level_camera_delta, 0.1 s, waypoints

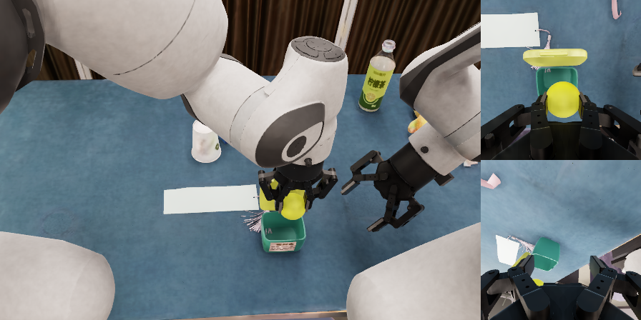R 245 637 428, -59 79 -19, 47 15 -87, 77. L 114 611 420, 3 100 -2, 100 -3 4, 38. Camera 747, 2 76 65, 100 -3 0

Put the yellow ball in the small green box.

R500500500501500500501 L490507500502498503462
